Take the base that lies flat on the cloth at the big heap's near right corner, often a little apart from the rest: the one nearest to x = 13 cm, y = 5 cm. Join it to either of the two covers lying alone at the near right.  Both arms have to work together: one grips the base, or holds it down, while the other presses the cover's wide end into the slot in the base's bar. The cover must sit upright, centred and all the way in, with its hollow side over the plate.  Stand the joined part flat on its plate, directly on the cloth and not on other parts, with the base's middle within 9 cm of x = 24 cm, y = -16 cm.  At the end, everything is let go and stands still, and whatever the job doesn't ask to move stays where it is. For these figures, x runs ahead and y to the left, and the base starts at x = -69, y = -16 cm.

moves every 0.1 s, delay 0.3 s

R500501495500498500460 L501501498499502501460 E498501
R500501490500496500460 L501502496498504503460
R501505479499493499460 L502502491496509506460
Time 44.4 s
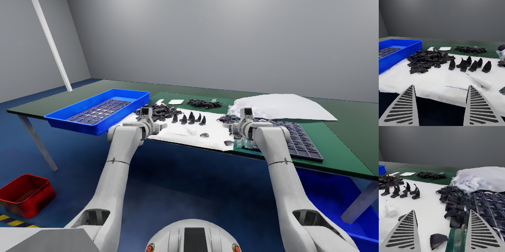C531 R567612443499543590600499501119e558594285 L454613440500544590600501499119e442593284 E500530

R503507471498491498482 L502503488495512508476
R505509465497489498491 L499503487495512510485
R505509463497488498500 L499503487495512510500
R506508471498491498500 L498502490496509507500
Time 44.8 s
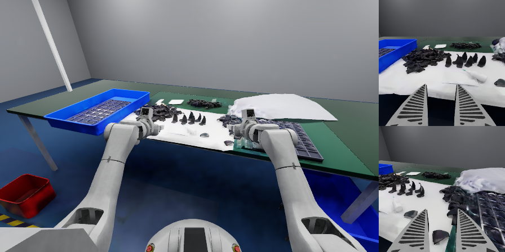C531 R566612438492543590600498509062e563596281 L456614437506548588599506490059e437591285 E500530

R505509470498491498500 L497502491496509507500
R503508465498489498500 L501503488495512508500
R504506471499491498500 L498501491496509507500
R503506471499490498500 L497501491496509508500
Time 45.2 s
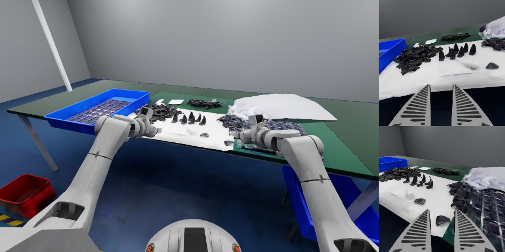C531 R567614425480545587597497525057e575599273 L457615432514554583595516473050e425586286 E500530

R501506466499488498500 L501502488495512509500
R503506472499490498500 L497500491496509507500
R502507471498490498500 L496500492496508507500
R502506466498489498500 L500504488495511508500
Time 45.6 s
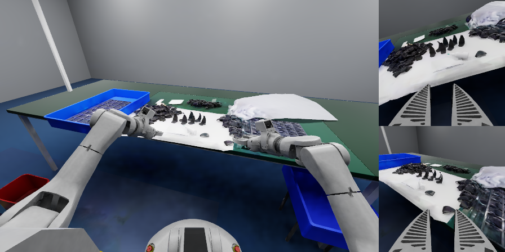C531 R567616412467547582592495539057e586600264 L459617428521562576587524457050e416579288 E500530

R502505471499491498500 L497502491496509507500
R501506471499490498500 L496499493497509507500
R501506466498488498500 L500501490496511508500
R503507471498490498500 L497499493497509507500
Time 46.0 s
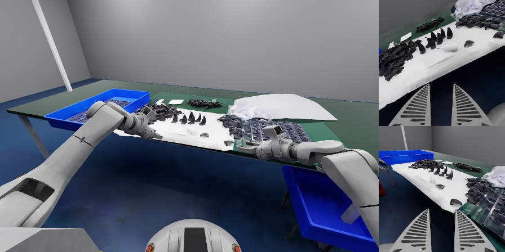C531 R568618400457550575585494552057e596598256 L459618423524569568577529444050e409570291 E500530

R502507471499490499500 L496498494497509507500
R501506466499488499500 L498501491495511509500
R502507471498491498500 L497498495497509507500
R502506471498490498500 L496495497498509507500
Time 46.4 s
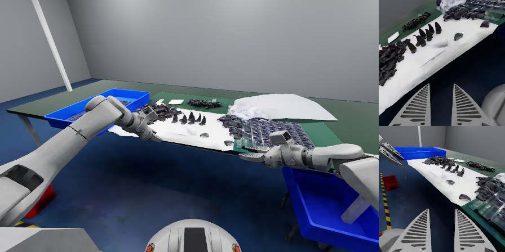C531 R568620388447552567576493565057e603595250 L460620419527575560565532431050e405561294 E500530

R501505466498488499500 L499500491496511508500
R502505472499491499500 L499497494497509507500
R502506471499490498500 L498496495497509507500
R501506466498488498500e519483488 L500500491496511508500
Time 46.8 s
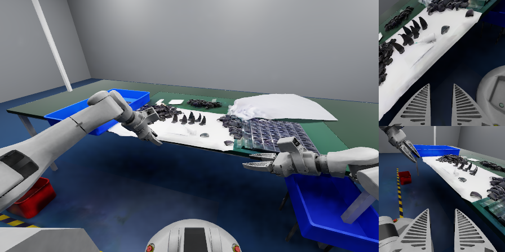C531 R568622376438554557565493576057e609591244 L461622414527582550550533420050e403553298 E500530

R502504472499491499500e520482489 L499497495497509507500
R503506471499490498500 L499497495497510507500
R502507465498488498500 L501500492496512508500e502475511
R502504472498490498500 L501499494497509506500e502475509
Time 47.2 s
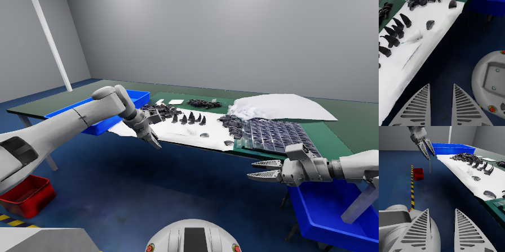C531 R568624362431556546552494585057e615586240 L461623410524588540533532411050e404545303 E500530

R502504472499490499500e520477492 L499492497498509506500
R502504467499488499500e522473491 L500497492496511508500
R505508471498490497500 L501498494497510506500
R502505471498490498500 L503498494497510506500e507478510
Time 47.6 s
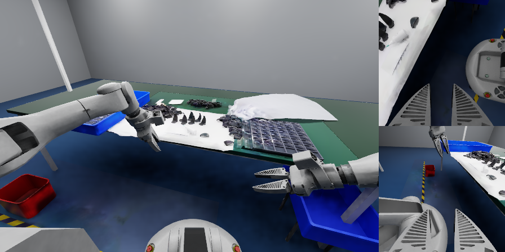C531 R568625351426558535539495592057e619582237 L462624406521592532518529406050e405538306 E500530

R501504467499489498500e513481495 L502502490496512508500e510474513
R502504473499491498500e515477495 L502492498498509506500
R503506470498490498500 L503493496497509506500
R502505466499488499500 L503500490496512508500
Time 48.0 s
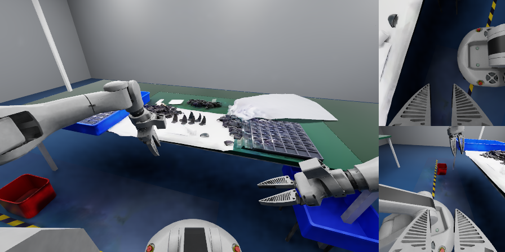C531 R569627339423560522524496597057e625575235 L462627401515596522501523403050e408532310 E500530

R502504473499490499500e510482499 L504500493497510507500e513481510
R503505474499491498500e512477500 L504500493497510506500e515478511
R502506469498489498500 L503494497497511506500
R501504471498490499500 L504496495497510506500
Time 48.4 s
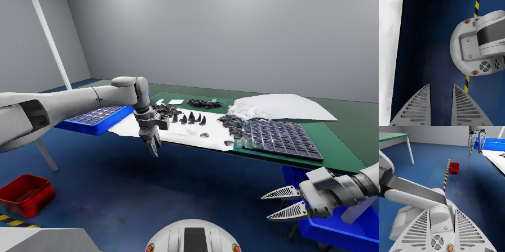C531 R569629326422562509510497599057e629569234 L463627397508599515485516403050e413526314 E500530

R500502484499495499500 L503499497498506504500
R500502486499496499500e508482501 L502499497499505503500
R500502486500495499500e509479503 L502500495498506504500e512484505
R501504484499494499500 L503500494497506504500e514482506
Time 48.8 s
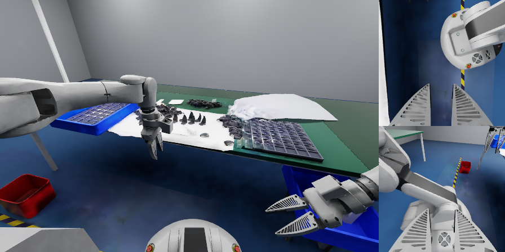C531 R570631315423564498496499600057e632562234 L464627394501600509470509405050e419519318 E500530

R501502488499496500500 L504494501499505503500
R500501491499497500500 L503496501500504502500
R499501492e504489502 L501499498499503501500
R499501492500498500500e504488503 L500500497499503502500e510485503
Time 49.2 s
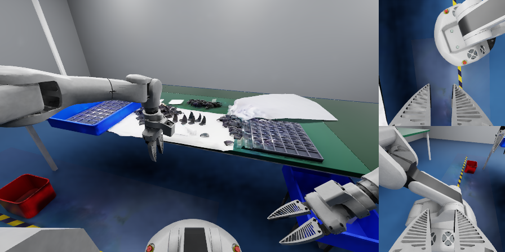C531 R571632311424565493490499600057e634557235 L464628392497600506464505407050e422516320 E500530

R500502491500497500500 L500501497499503502500e513482503
R500501493499497500500 L503493504501503502500
R500500494 L502496502500503502500
R500500497
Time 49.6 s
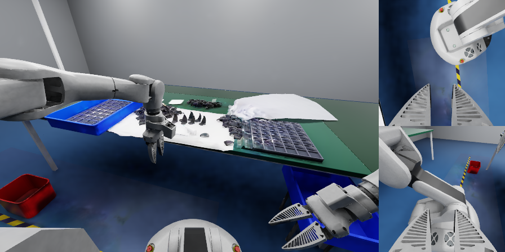C531 R571632308424565491487499599057e635554235 L464629390494600504460501408050e425513321 E500530

Le505494501
Le504494500
L502496503
hold
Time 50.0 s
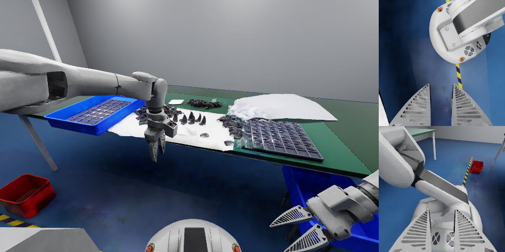C531 R571632306425565488485500599057e635554235 L464628390493600504457500410050e428510321 E500530

L499502498
L499502498
hold
hold
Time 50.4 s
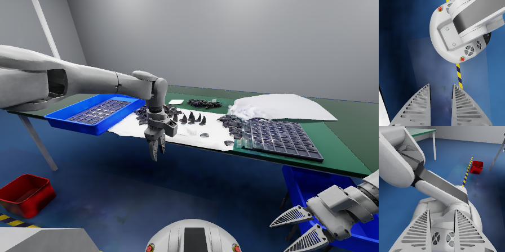C531 R571632306425565488485500599057e635554235 L465627391493600505457501410050e429509322 E500530

B505500500
B510500500
B515500501
B519500501
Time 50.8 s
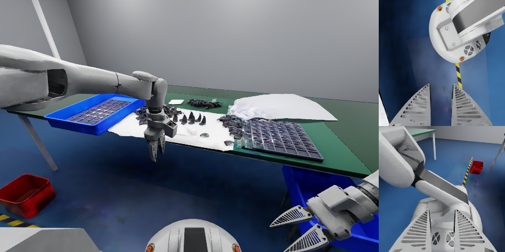C531 R571632306425565488485500599057e635554236 L464627391492600504457501410050e429509322 E500530

B521500501
B522500502
B522500502
B522500502
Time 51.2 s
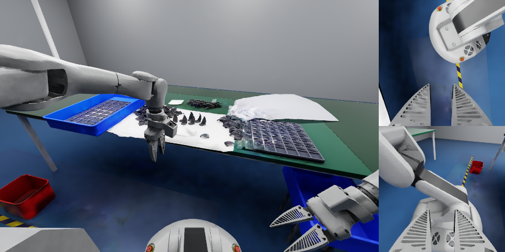C531 R571632307425565488485500599057e635554236 L464627391493600504457501410050e429509322 E500530

B522500501
B522500502
B522500502
B522500502
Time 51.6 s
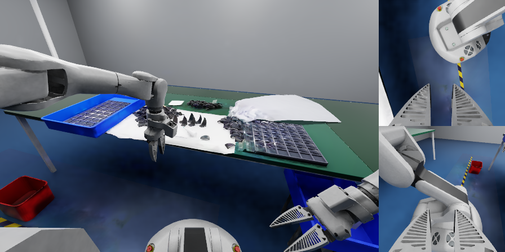C531 R566631305425565490487500599057e630553233 L461626391493600504455501410050e424508323 E500530

B522501502
B522501502
B521501502
B521501502
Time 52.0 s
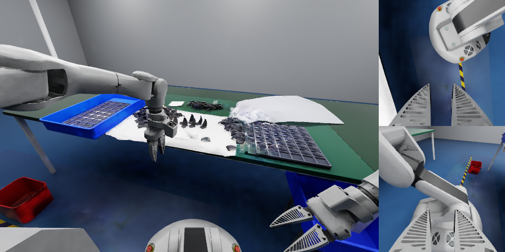C531 R565631305425565489486500599057e630553234 L459626390493600504457501410050e423508321 E500530

B521501501
B522501502
B522501502
B522501502
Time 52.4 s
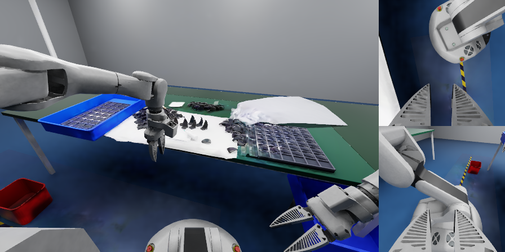C531 R567632305425565489486500599057e631554234 L462627391493600504456501410050e425509322 E500530

B522501502
B522501502
B522501502
B522501501
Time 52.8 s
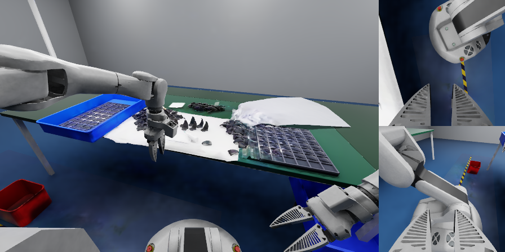C531 R569631308425565489486500599057e633552236 L463626393493600504457501410050e427507324 E500530

B522501502
B522501502
B522502502
B522502502
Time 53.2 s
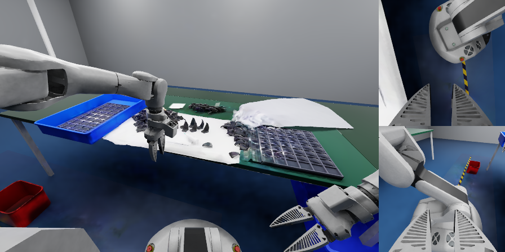C530 R568631307425565489486500599057e632552235 L462626392493600504456501410050e426507324 E500530

B522502502
B522502502
B522502502
B522502502
